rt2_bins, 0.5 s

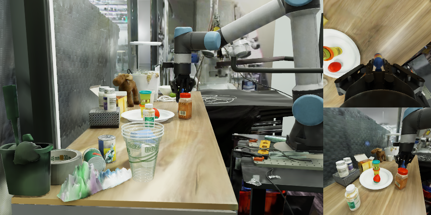R 528 -74 67, 1 0 -100, -71 -70 0, 29. Camera 521 1357 307, 7 -98 -19, -100 -7 0

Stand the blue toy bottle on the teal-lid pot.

0 132 131 150 128 129 128 255
